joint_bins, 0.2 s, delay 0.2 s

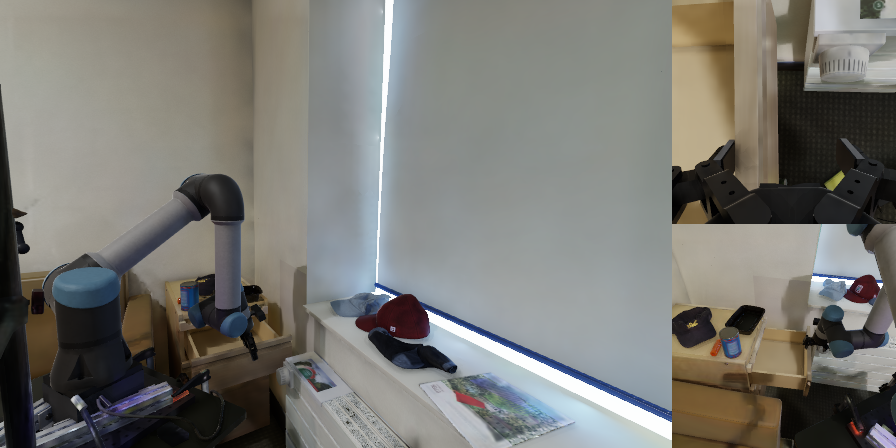R joints -195 -35 126 -197 -90 17, 526 -3 -79, 27 -8 -96, -51 -86 -7, 85. Camera -388 -806 554, 89 44 -12, 45 -89 2

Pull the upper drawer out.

128 128 128 128 128 128 255
